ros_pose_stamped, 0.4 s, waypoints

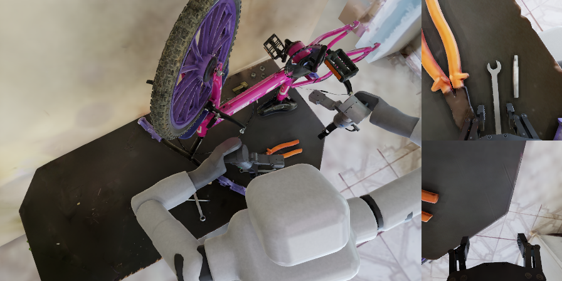R 317 -360 82, 11 -4 -99, 46 -88 9, 72. L 254 -63 15, -12 -39 -91, -95 30 0, 33. Camera 36 151 1221, 31 -5 -95, -28 -96 -3
right_pose: {position: {x: 0.3173, y: -0.3604, z: 0.0824}, orientation: {x: 0.970, y: 0.238, z: 0.047, w: 0.033}}
right_gripper: {position: 0.0719}
left_pose: {position: {x: 0.2537, y: -0.0634, z: 0.0152}, orientation: {x: 0.576, y: -0.790, z: 0.125, w: 0.169}}
left_gripper: {position: 0.0332}

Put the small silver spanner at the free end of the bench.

right_pose: {position: {x: 0.3173, y: -0.3604, z: 0.0824}, orientation: {x: 0.970, y: 0.238, z: 0.048, w: 0.034}}
right_gripper: {position: 0.0722}
left_pose: {position: {x: 0.2534, y: -0.0625, z: 0.0106}, orientation: {x: 0.576, y: -0.790, z: 0.125, w: 0.169}}
left_gripper: {position: 0.0056}
